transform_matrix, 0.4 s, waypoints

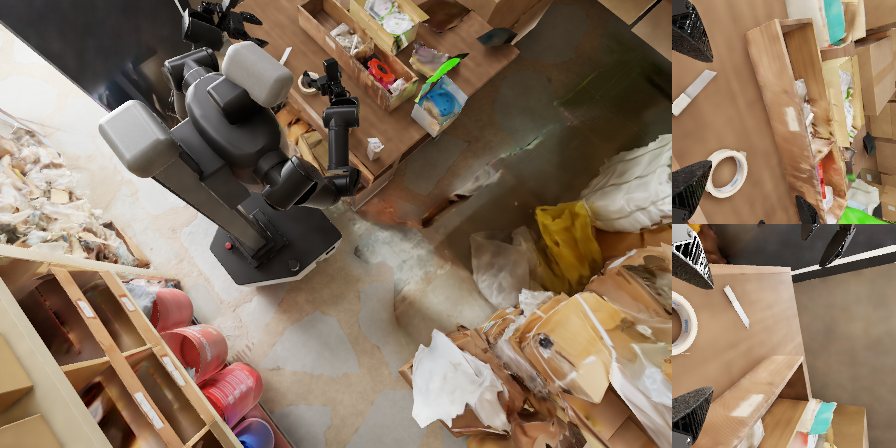R 454 233 941, 27 89 -37, 95 -30 -4, 92. L 374 445 990, 74 -32 -59, -38 -92 1, 92. Camera -106 -552 2208, 15 18 -97, 76 -65 0
right matrix: 0.146 0.952 0.269 0.454 0.339 -0.303 0.891 0.233 0.929 -0.039 -0.367 0.941; gripper: 0.092
left matrix: 0.550 -0.383 0.743 0.374 -0.215 -0.924 -0.316 0.445 0.807 0.014 -0.590 0.990; gripper: 0.092

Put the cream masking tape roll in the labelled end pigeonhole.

right matrix: 0.132 0.968 0.215 0.391 0.494 -0.252 0.832 0.270 0.860 -0.004 -0.511 0.849
